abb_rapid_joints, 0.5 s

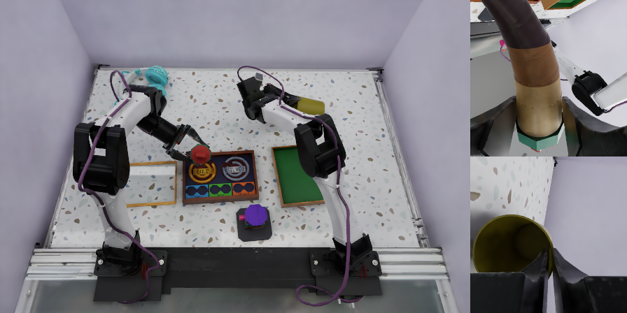R joints 30 140 109 -22 69 -38, 524 -198 105, 64 -71 -29, 19 -22 96, 6. L joints -8 112 85 -81 55 -42, 267 111 174, -30 -79 -54, 76 -54 36, 49. Camera -170 24 964, 48 -1 -88, 0 -100 1
T_ROB_R: MoveAbsJ [29.5,140.1,108.6,-21.7,69.2,-38.0], vmax, fine, tool0;
T_ROB_R: g_MoveTo 6.4;
T_ROB_L: MoveAbsJ [-8.2,111.9,84.8,-81.3,55.5,-42.2], vmax, fine, tool0;
T_ROB_L: g_MoveTo 49.2;

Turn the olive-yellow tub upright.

T_ROB_R: MoveAbsJ [29.6,139.3,108.6,-21.1,69.9,-39.0], vmax, fine, tool0;
T_ROB_R: g_MoveTo 0.0;
T_ROB_L: g_MoveTo 7.0;
